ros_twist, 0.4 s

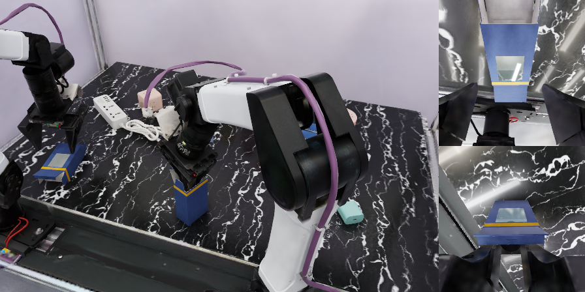R 188 -44 103, 15 41 -90, 94 -33 0, 23. L 191 328 82, 6 2 -100, 29 -96 0, 86. Camera -305 -324 651, 72 31 -63, 40 -92 0

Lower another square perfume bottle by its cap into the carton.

right_twist: {linear: {x: 0.001, y: 0.000, z: 0.000}, angular: {x: 0.00, y: -0.01, z: 0.02}}
right_gripper: {position: 0.038}
left_twist: {linear: {x: 0.000, y: 0.000, z: 0.000}, angular: {x: 0.00, y: 0.00, z: 0.00}}
left_gripper: {position: 0.086}
